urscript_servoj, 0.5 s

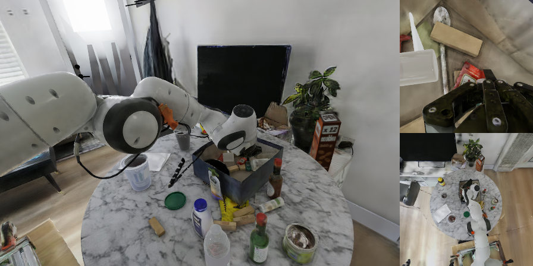R joints -4 76 -5 -53 31 152 120, 853 -93 34, 42 12 -90, 48 -87 11, 0. Camera 158 -406 587, 66 58 -47, 62 -78 -8
servoj([-0.0724, 1.3254, -0.0910, -0.9247, 0.5441, 2.6558, 2.0936])
rq_move(254)

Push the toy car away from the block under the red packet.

servoj([-0.0540, 1.3187, -0.1156, -0.9384, 0.5215, 2.6514, 2.1437])
rq_move(255)
